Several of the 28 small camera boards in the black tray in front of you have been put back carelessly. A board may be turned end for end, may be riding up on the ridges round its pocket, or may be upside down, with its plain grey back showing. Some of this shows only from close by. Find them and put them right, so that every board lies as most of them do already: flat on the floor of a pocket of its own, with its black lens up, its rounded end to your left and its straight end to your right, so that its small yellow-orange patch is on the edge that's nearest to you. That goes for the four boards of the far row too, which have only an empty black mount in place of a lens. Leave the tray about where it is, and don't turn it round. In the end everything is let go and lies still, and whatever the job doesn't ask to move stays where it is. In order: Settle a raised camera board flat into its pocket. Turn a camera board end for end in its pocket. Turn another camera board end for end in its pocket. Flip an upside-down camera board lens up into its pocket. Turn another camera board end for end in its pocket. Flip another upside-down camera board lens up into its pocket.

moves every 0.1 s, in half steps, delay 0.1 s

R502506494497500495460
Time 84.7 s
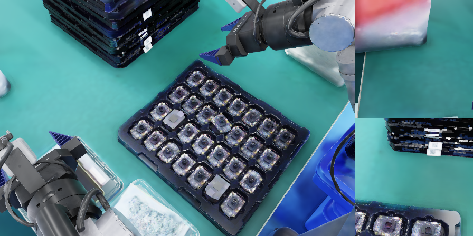C559 R525622384431557544554501584104e611618323 L432625315436528572575500566103e525620224

R506510487490502490460
R509520471481502476460e483486561
R513532459474504466460e469476581
R517538452470504457472
R519544443464504452488
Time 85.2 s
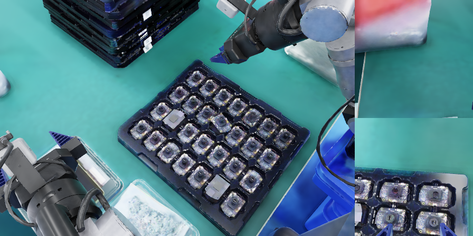C559 R528629376446577534557505582036e606613336 L432625315436528572575500566103e525620224

R528546450468506445500e492356683
R532550451467508442500e452374618
R525540461474506450500
R519536461476506457500
R513524472483504470500
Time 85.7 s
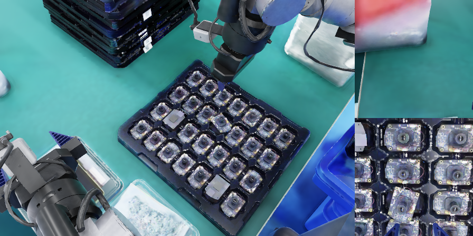C559 R534641360492600505564502577030e599588367 L432625315436528572575500566103e525620224

R509514486490504481500e473472511
R505508494495502491500e488480508
R502502504
hold
hold
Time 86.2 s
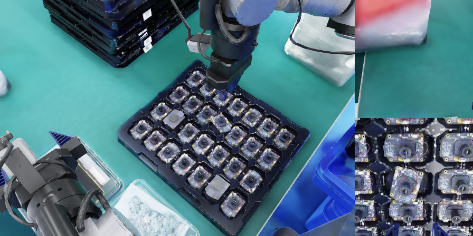C559 R535643358500600500565500576030e593584369 L432625315436528572575500566103e525620224

hold
R501512498
R499522494
R501546486
R499566479e504502501
R503572477501500498500e503498503
R505568488
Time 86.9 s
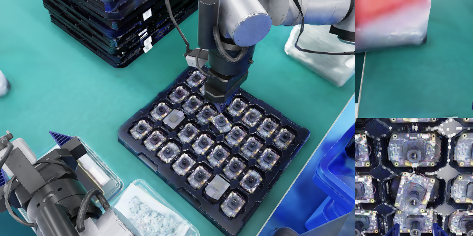C559 R535655355500600501566500575030e594586368 L432625315436528572575500566103e525620224

R503556490
R505546494
R501528498
R501514498e496490505
R500506497500500500470e495484509
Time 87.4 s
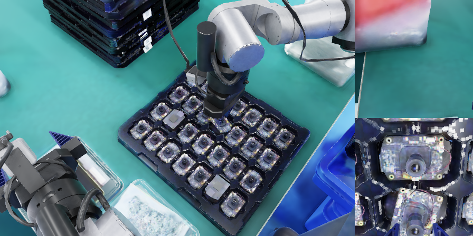C559 R535665353500600501565499576030e594588366 L432625315436528572575500566103e525620224

R500502503501500498470
R500502500500500500484
R500500500500500500487
R500500500500500500487
R500500500500500500487
R500490500
R500480500
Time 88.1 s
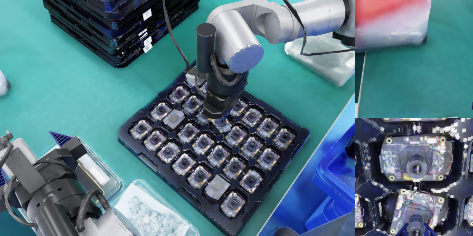C559 R535665353501600501566499575014e594586368 L432625315436528572575500566103e525620224

R499472502500508500490
R497470500500518500490
R497482500500544503490
R500494500500566503490e513496506
R504500501499586502490e517502504
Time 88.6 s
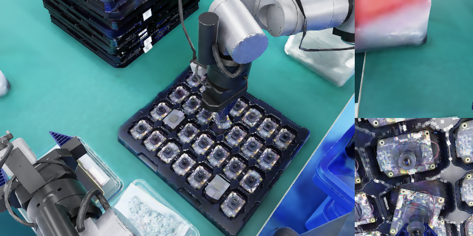C559 R535660353500600501586499550014e595586368 L432625315436528572575500566103e525620224

R502500501500598500490
R501500498497598500490
R501500496497592500490
R501500498499570502490
R500500497499548502490
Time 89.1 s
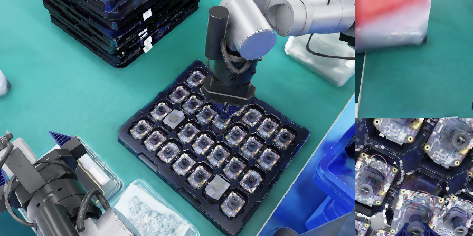C559 R536660353500600500595500468014e600588368 L432625315436528572575500566103e525620224

R501500498500526500490e503492505
R500500497500508500490e500484510
hold
hold
hold
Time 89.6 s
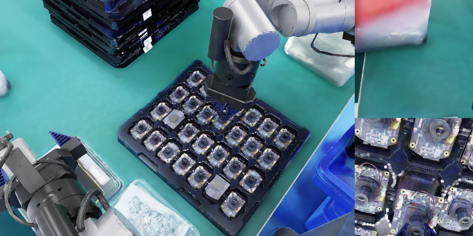C559 R536661353500600500590500457014e601588368 L432625315436528572575500566103e525620224

hold
R500502500
R500506500
R500518500
R500526500
R501530498
R500530500
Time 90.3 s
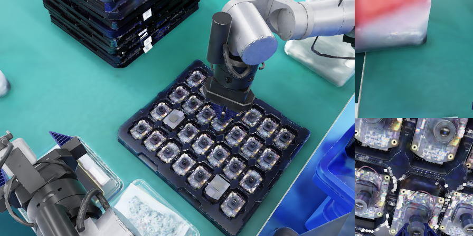C559 R535665353500600500590500457014e601589367 L432625315436528572575500566103e525620224

R501524498e497500500
R501516498e499498502
R502506501500500500514
R502502501500500500513
R502502501500500500510
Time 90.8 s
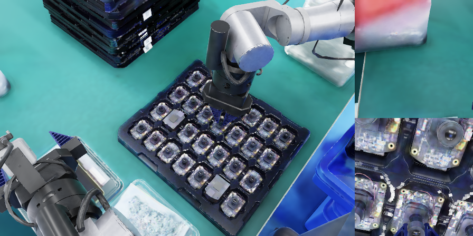C559 R535668353500600500590500457020e600589367 L432625315436528572575500566103e525620224

hold
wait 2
R500488500
R500476500
R503454503
R509438505500504500500
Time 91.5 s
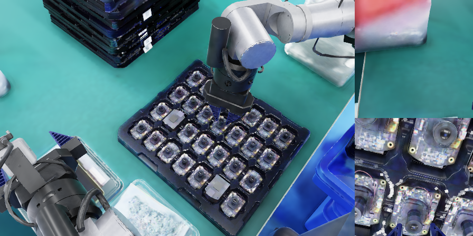C559 R536663353500600500590499457025e603588368 L432625315436528572575500566103e525620224

R535454514500514500500
R560478518500522500500
R585496523501526498500
R589500524500528500500
R567502516500522500500
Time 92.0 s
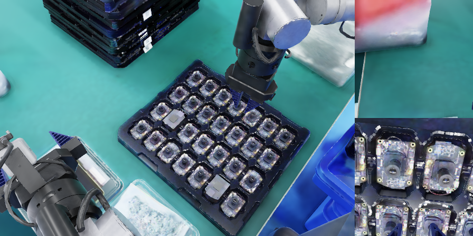C559 R550657358500600500581500441025e614583371 L432625315436528572575500566103e525620224

R540502508500514500500
R514500501
R504500501
hold
hold
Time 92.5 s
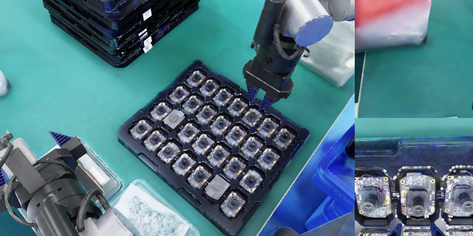C559 R558657360501600500575500434025e624581371 L432625315436528572575500566103e525620224

R497510495
R496520492501500498500
R500532490
R502536494
R503536497
R504536498
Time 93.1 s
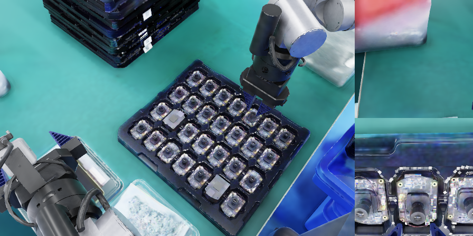C559 R557663359501600501575500434025e623584370 L432625315436528572575500566103e525620224

R503524500
R503512500
R500506500501498498474
R501504498501498498474
R500502500500500500486
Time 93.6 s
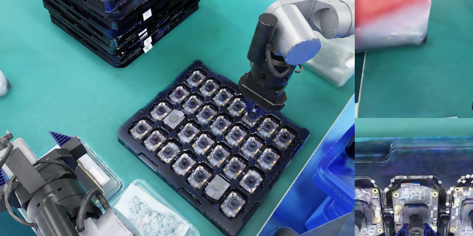C559 R557668358501600501576500435014e622586369 L432625315436528572575500566103e525620224

R503502500498500499486
R502502501498500499486
hold
R502492501
R502480501
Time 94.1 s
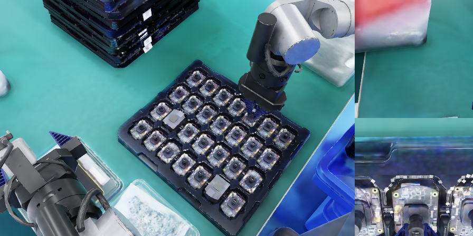C559 R557667358502600500576499435014e622585369 L432625315436528572575500566103e525620224

R499464502502498501490
R497454500502496501490
R499468502500474500490
R497484503500454500490
R500496503498430499490
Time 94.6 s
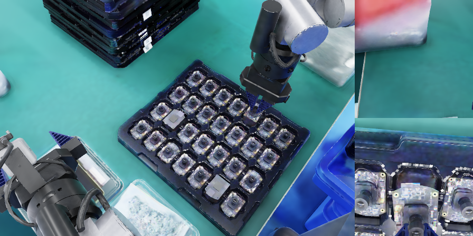C559 R557660358502600501587499450014e621581371 L432625315436528572575500566103e525620224

R500498503498410499490
R501500506498404499490
R500500503498398499490
R500498503500398500490e485498503
R500498503500398500490e486500501
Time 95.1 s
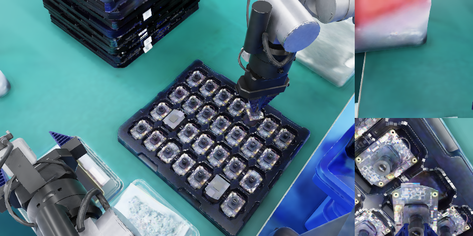C559 R558660359501600502591498542014e617578374 L432625315436528572575500566103e525620224

R500500500498398499490
R500500500498398499490
R500498500498398499490
R502498501498398499490
R502498501498396499490
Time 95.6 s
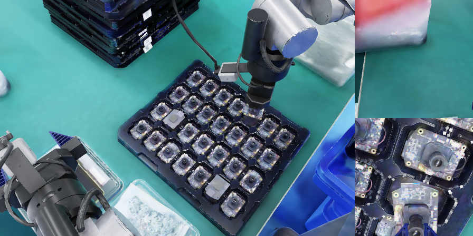C559 R557660359501600501515499599014e614576375 L432625315436528572575500566103e525620224

R502498501500396500490
R500498500499402502490e504496501
R502498501498406499490e508498499
R502500501498428499490
R502500501500450500490
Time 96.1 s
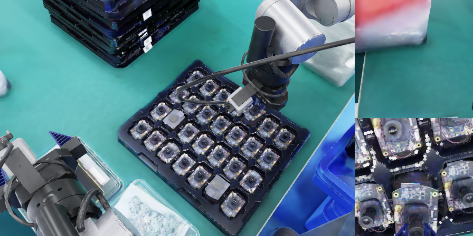C559 R557660359500600500433500574014e614573376 L432625315436528572575500566103e525620224

R500498500500474500490
R500498500500492500490
hold
hold
hold
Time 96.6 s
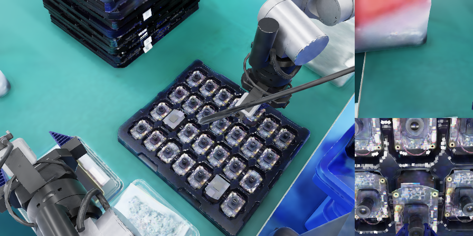C559 R557660359500600500425500566014e614572376 L432625315436528572575500566103e525620224

hold
R500502500
R500506500
R500518500
R500528500
R504530498
R503530500
R503522500
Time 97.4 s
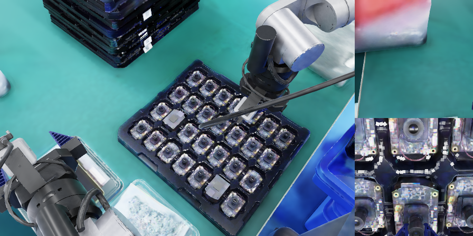C559 R557665360500600501424499566014e614574375 L432625315436528572575500566103e525620224

R503514500
R500508500500500500514
R500506500500500500513
R500504500500500500510
hold
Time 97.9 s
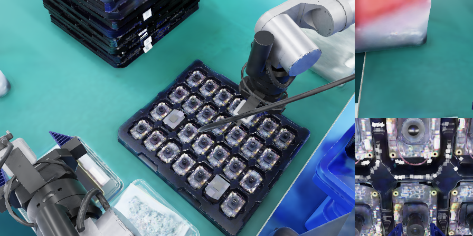C559 R557667360500600501424499566026e614575375 L432625315436528572575500566103e525620224

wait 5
R500488500
R500474500
R498450496
R496436489
R489450463
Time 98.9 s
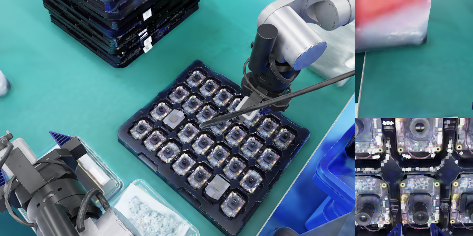C559 R558659358500600500425500566026e612575375 L432625315436528572575500566103e525620224

R485472436
R482488399
R480494380
R481498370
R482498371
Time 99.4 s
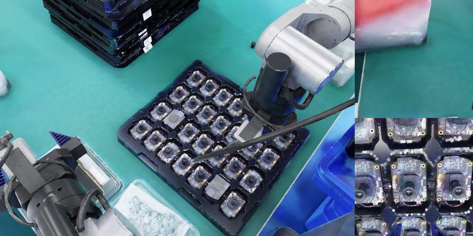C559 R553656333500600501425499567026e599580371 L432625315436528572575500566103e525620224

R484498391e411522463
R486498410e419502469
R491498451
R498498477
R499500494e486482504
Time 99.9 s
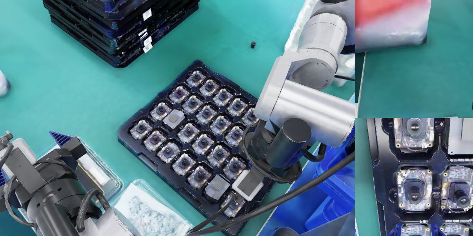C559 R551656313500600500424500565026e583586364 L432625315436528572575500566103e525620224

Re491482508
R499498504
hold
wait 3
R500506503
R499514502
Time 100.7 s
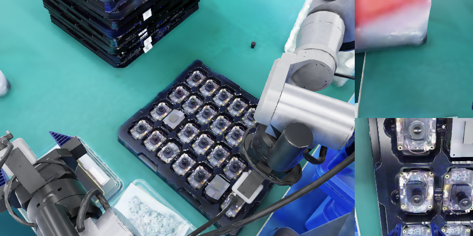C559 R550656313500600500424499565026e581584364 L432625315436528572575500566103e525620224

R500530500e498488506
R501542498497500500500e496490505
R501544506
R502544504
R503530500
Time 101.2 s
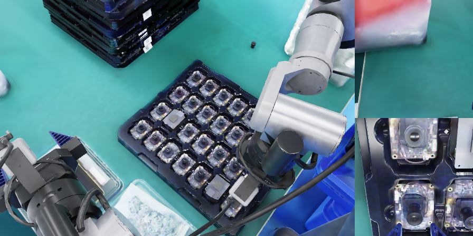C559 R550665313499600500424499566026e581583364 L432625315436528572575500566103e525620224

R503516497
R500508497498500499473
R500504497498500499473e490492500
R500502497500500500486e490492500
R500502497500498500486
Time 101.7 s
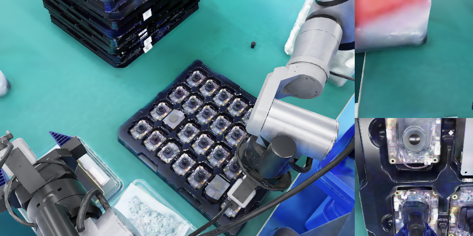C559 R550667313500600499425500566014e581584364 L432625315436528572575500566103e525620224

R501502498500498500486
hold
R501492498
R501482498
R498466499500502500490
R497456500500506500490
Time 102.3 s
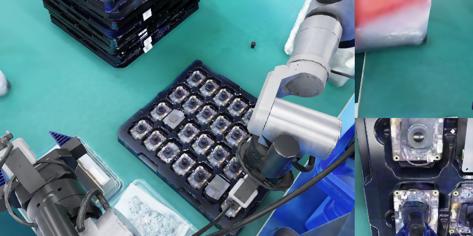C559 R551664313501600500425501566014e580583364 L432625315436528572575500566103e525620224

R496468499499526502490
R496484499499544502490
R501496498500568500490e504504501
R500500500501590498490e508508499
R499500502501598498490
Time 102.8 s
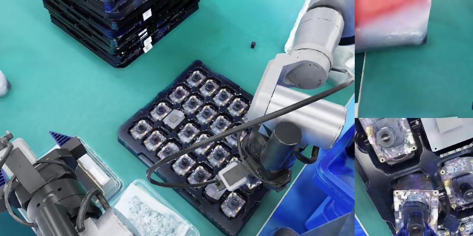C559 R551659313500600500460500591014e581582365 L432625315436528572575500566103e525620224

R500500500500602500490
R500500500500604500490
R502500501500604500490
R500502500500602500490e526512503
R501500498500602500490e523508503
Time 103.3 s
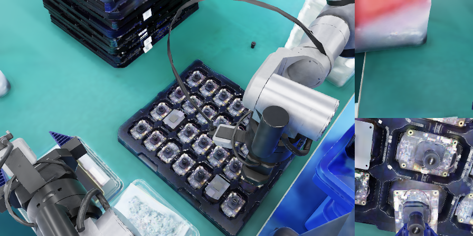C559 R551659314501600500555499584014e588589364 L432625315436528572575500566103e525620224

R500500500500602500490
R501500498500602500490
R501500498500602500490
R501500496499602502490e529516496
R501498496499598502490e524510496
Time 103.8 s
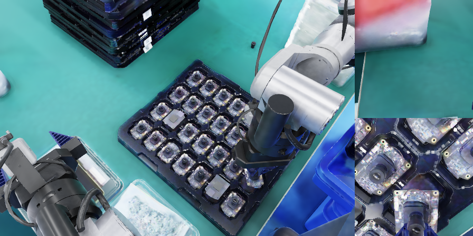C559 R551660314501600500599499489014e596595362 L432625315436528572575500566103e525620224

R503498500500592500490
R503500497500570500490
R501500496499550502490
R501500496499528502490e497486513
R501500496500508500490e485470524
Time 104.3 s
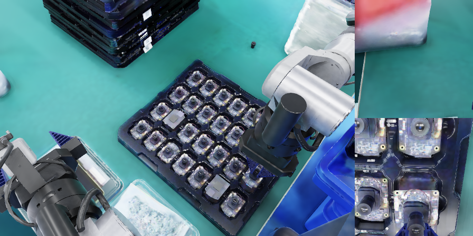C559 R552660313501600499576499435014e600597360 L432625315436528572575500566103e525620224

hold
hold
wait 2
R498502499
R498506499
R500518500e494484511
